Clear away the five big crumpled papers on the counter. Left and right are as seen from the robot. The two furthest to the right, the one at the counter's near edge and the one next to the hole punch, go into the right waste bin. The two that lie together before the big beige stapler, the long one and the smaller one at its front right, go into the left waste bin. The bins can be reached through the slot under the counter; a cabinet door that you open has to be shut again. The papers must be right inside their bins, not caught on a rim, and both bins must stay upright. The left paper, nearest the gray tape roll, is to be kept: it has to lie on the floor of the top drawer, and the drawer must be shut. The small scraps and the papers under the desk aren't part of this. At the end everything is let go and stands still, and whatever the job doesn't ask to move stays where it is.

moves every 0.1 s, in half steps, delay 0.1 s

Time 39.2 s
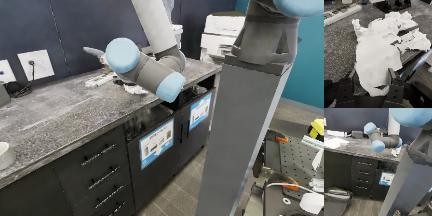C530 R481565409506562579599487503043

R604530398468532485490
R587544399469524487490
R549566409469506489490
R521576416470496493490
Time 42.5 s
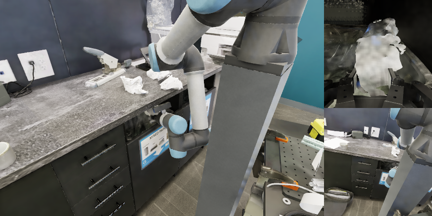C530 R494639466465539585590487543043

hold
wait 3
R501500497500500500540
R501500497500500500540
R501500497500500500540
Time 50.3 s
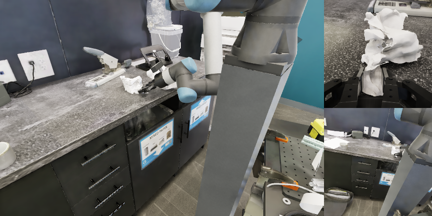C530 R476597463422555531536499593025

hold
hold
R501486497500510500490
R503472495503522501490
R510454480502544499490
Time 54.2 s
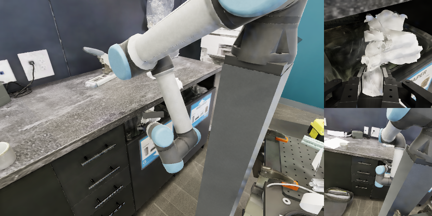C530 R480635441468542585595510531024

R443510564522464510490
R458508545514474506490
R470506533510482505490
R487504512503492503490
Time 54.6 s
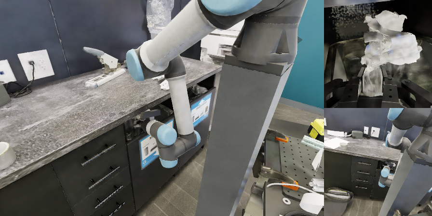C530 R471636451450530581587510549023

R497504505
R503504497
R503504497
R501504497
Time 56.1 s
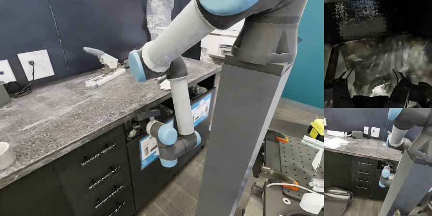C530 R471636451449530581586511550069

R502498499500500500516
hold
hold
hold
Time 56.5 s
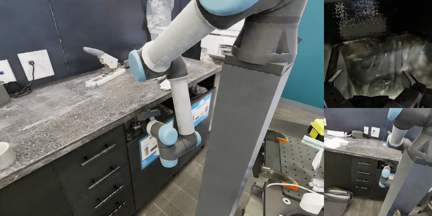C530 R471636451449530581586511550085

hold
hold
hold
hold
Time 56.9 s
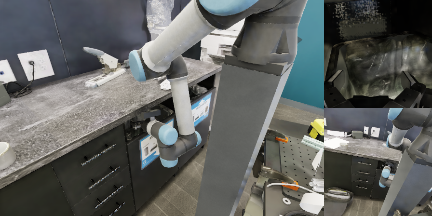C530 R471636451449530581586511550085

hold
R515502482494508494500
R530506463488514489500
R552502439476522478500
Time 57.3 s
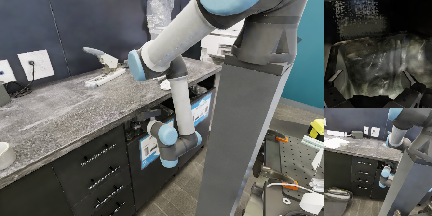C530 R473637448454534582588509546085

R564498429468524472500
R571480425459524463500
R570468431458518459500
R563450448457510457500
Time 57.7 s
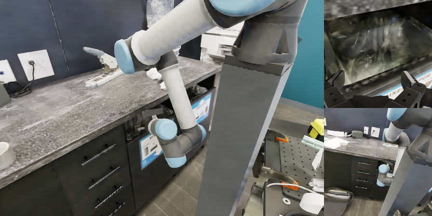C530 R486634435475560576595499532085

R559444460459502458500
R551430482461496462500
R548424493461490464500
R548414518462484468500
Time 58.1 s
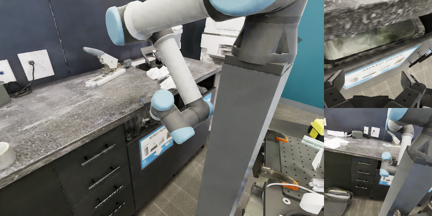C530 R496622430493582557592483536085

R551410530463480470500
R554414550470478478500
R552422557474478485500
R553432567480478496500
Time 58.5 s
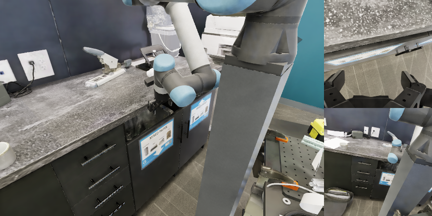C530 R505607438500592539583479551085

R554436571482478502500
R562436581487478511500
R568434588490478516500
R577430589497476522500
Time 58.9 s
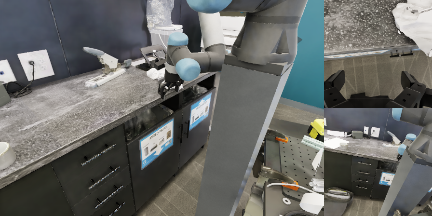C530 R515596450492595530577486563085

R581428583500474525500
R578434566504476526500
R568440550505480523500
R549458528507486517500
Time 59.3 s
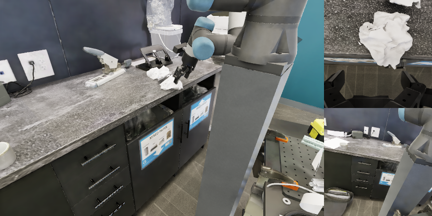C530 R530583465471592528566498575085

R535468518506490513500
R516486505502494508500
R507494502
hold
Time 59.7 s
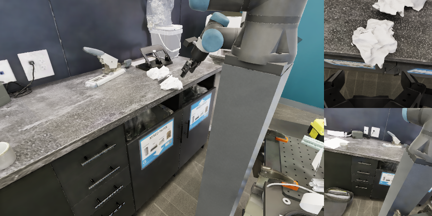C530 R535579467465589529563500578085

hold
hold
R493518504506500506500
R487536511512500513500
R476564518514500519500
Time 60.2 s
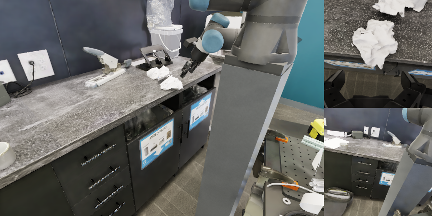C530 R534581468461587532563500578085

R472576524514500519500
R472574524511500513500
R474562519507500508500
R481542512501500504460
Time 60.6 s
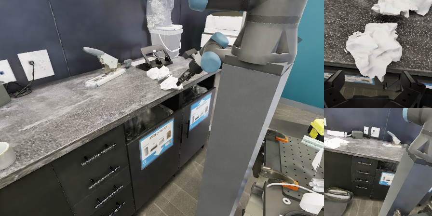C530 R529593472454580538563499578085

R484534509501500502460
R490518503500500500460
R494510500500500500460
R497502497498500501460
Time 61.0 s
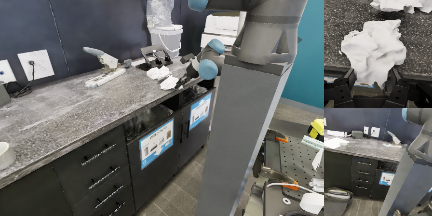C530 R527597474454580538563499578044

R497502499498500501460
R497502499500500500460
R497502499500500500460
R499502498500500500460
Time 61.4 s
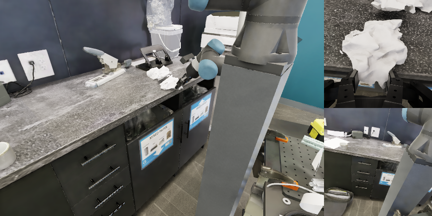C530 R527597474454580538563499578040

hold
hold
hold
R512482498504500505490
R525464498507500510490
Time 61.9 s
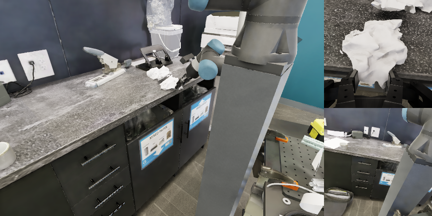C530 R527597473453580538563500578040

R560448498514504517490
R584446499518506517490
R597464496518510515490
R591482496514508512490
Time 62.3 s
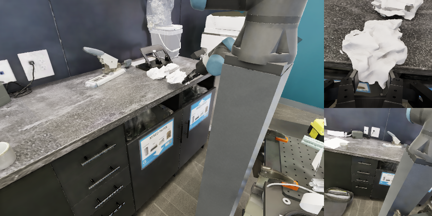C530 R540588473447570547565498576040

R568500495509508508490
R549502497506506505490
R520504498
R510500499
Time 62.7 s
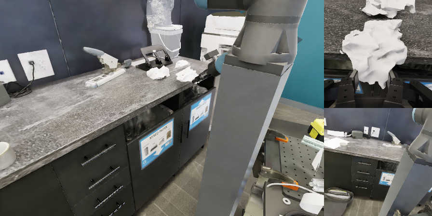C530 R550588473447566552568498573040

hold
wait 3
R523506499503502501490
R544512499505504503490
R584532499506508505490
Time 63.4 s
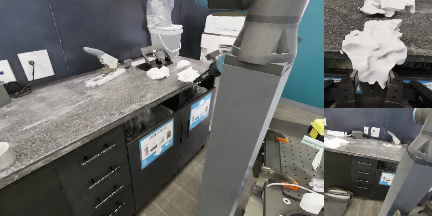C530 R552589473446566553569498572040

R602546499506510505490
R619572504502512499490
R614586508499510496490
R602602518492506494490
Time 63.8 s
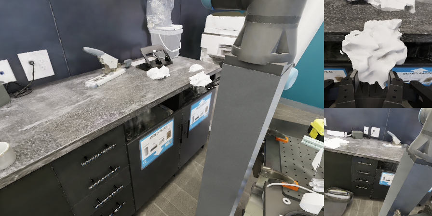C530 R573600473450564558574496567040

R589606522490504495490
R567612539487502494490
R554616550485500492490
R522602569486498496490
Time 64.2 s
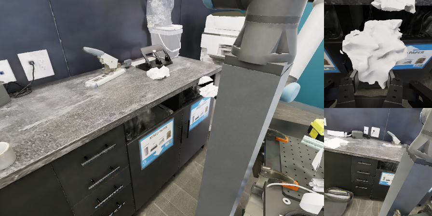C530 R587620480454570554575498566040

R502584577487498500490
R468556596495496506490
R451542608499496509490
R430526617505494515490
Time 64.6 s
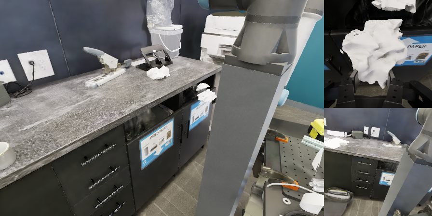C530 R584632496451571550573502568040

R423522615508496518490
R418518606512494519490
R418518600514494519490
R422520590514494519490
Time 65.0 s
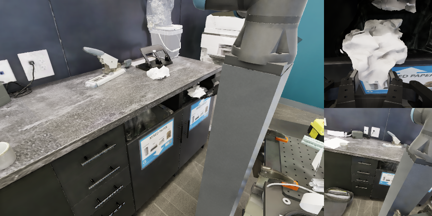C530 R571635516442562553571506571040

R424522583515494520490
R431524572514494519490
R436522562514494517490
R454518546512496513490
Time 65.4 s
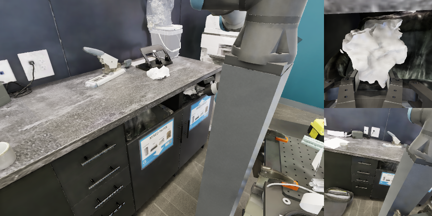C530 R558639531433549556567507574039

R464516532509498510490
R482510516504498505490
R489506506
hold
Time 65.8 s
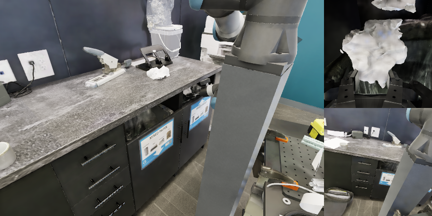C530 R554641535431544557566508575039

hold
hold
R500498500502500499540
R500498500502500499540
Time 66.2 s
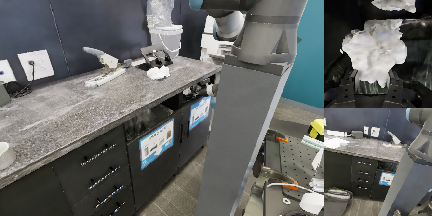C530 R554641535431544557566507575039

R501498497500500500540
R501500497498500501539
R503500497500500500527
R504498501502500499514
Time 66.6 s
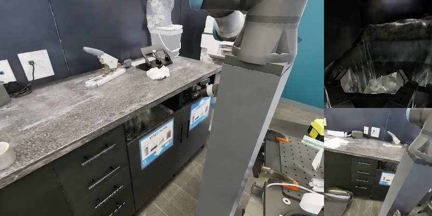C530 R554641534430544557566508575077

R504498501
R503498501
R504498501
hold
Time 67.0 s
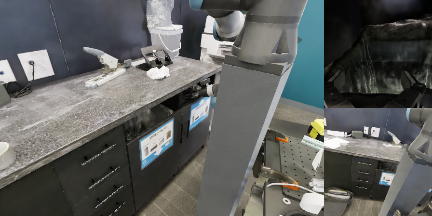C530 R554641534430544557566507575085

hold
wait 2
R516490484
R530480467501500497500
R553458441503496495500
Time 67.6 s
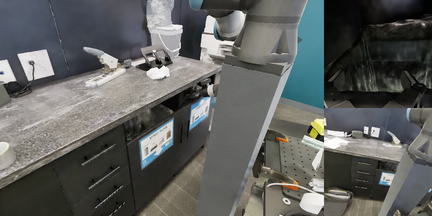C530 R557639531431544557566507575085

R564440429502494493500
R569414421503490491500
R566400422503490489500
R548392434503486489500
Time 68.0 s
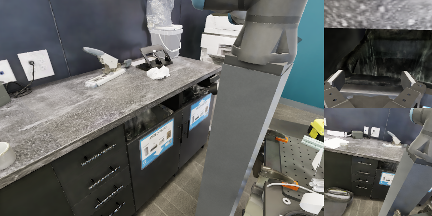C530 R568626518430547554562502578085

R535394447501484489500
R511394463501476489500
R499392471501470489500
R472398492501462491500
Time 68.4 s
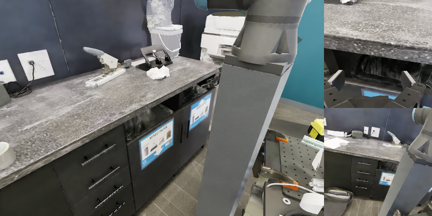C530 R572606510427551544551498586085

R454406506499456492500
R419420530498444492500
R398428543497438490500
R378444560498432492500
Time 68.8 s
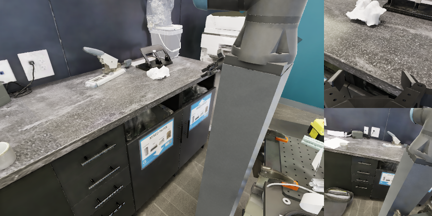C530 R560591513419555518520497598085

R374454565498432492500
R375466567498434492500
R378470566499438492500
R394478555500446494500
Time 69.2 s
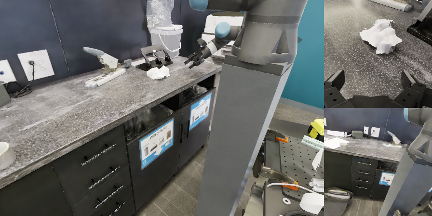C530 R537583525421559484479499598085

R410484546500454494500
R436492529499468496500
R453496517499478496500
R477502505499488498500
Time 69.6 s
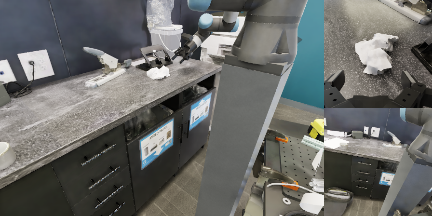C530 R524580532429561467457500590085

R487504500
R497506497
R496506495
R496506495
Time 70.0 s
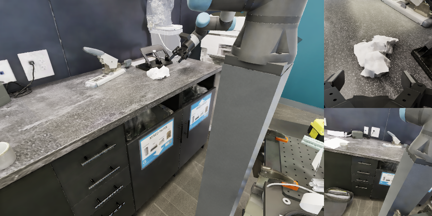C530 R523580533430562465455500589085

R497504497
hold
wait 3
R490514495494500508500
R479528492491500518500
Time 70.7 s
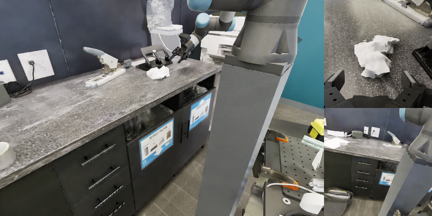C530 R523581532430562464455500589085

R461546483488498523500
R451554478490498522500
R453550477492500515500
R458540482497500509500
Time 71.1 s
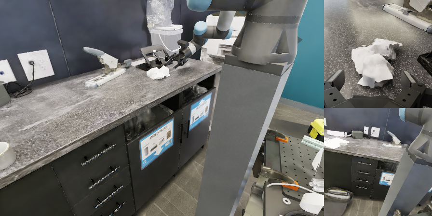C530 R515590528422549460454500589085

R470526486499500503460
R475522487501500502460
R487510494500502500460
R492504496500500500460
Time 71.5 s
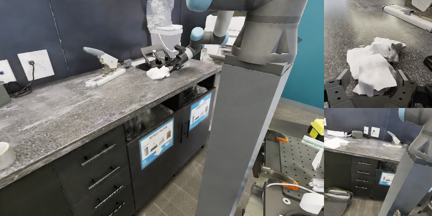C530 R510594526422547460454500589054

R500500500498500501460
R500498500500500500460
R500500500500500500460
R501498502500500500460
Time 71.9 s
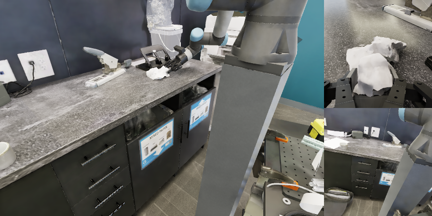C530 R510594526422547460454500589048

hold
hold
hold
hold
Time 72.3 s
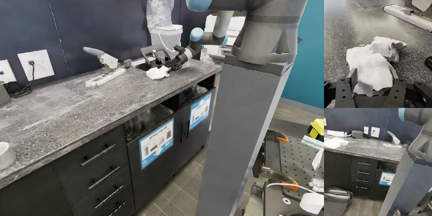C530 R510594526422547459454500589048

hold
R509478495501504502490
R518456490499506503490
R545442477497508503490
R566444469496510501490
R581462459498510501490
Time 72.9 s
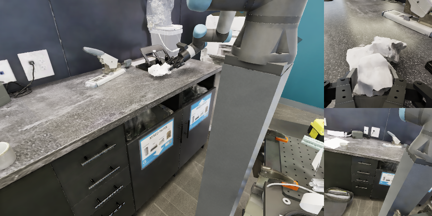C530 R517586522419545462458502591048

R581478459500510500490
R566492471500508500490
R550494478
R525496492
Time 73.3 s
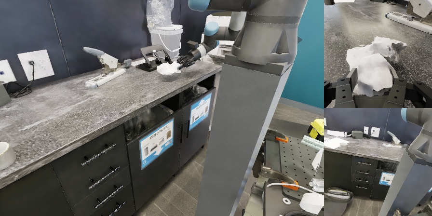C530 R528584515417545466463502593048

R512494498
R503494503
R501496502
R501496502
R501496502
hold
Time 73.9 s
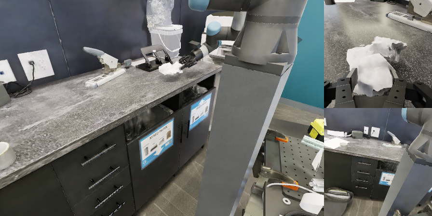C530 R530584515417545466463502593047

hold
hold
R522500489500502500490
R543502476500504500490
R580504454500510500490
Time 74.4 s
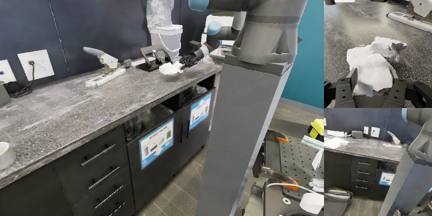C530 R533584513417545467464502593047

R601504441499512503490
R622502428499516503490
R627500424499516504490
R630502421501520504490
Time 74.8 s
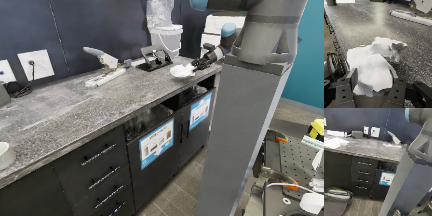C530 R550584503414543473471503596047

R629504425502522506490
R625518431503528503490
R621530438504530501490
R600556458505534496490
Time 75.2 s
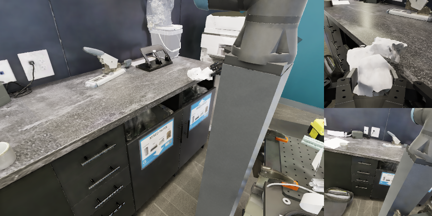C530 R576587488410542489489500599047

R582574474505538494490
R549600503506542492490
R533612523506546492490
R501616550506544494490
